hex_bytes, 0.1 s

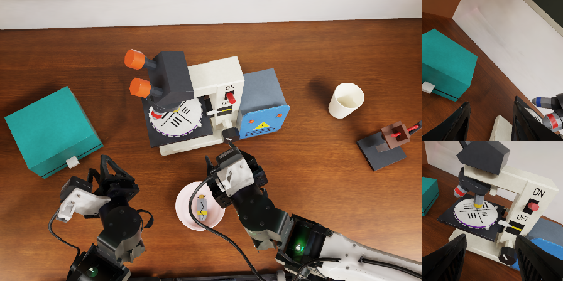R 27 654 229, -42 22 88, 86 -20 47, 51. L -218 683 212, -42 16 89, 66 -62 42, 45. Camera 888, 1 93 37, 100 -1 0

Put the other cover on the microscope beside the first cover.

8067F880180180B7FE6F7800800800800800800843
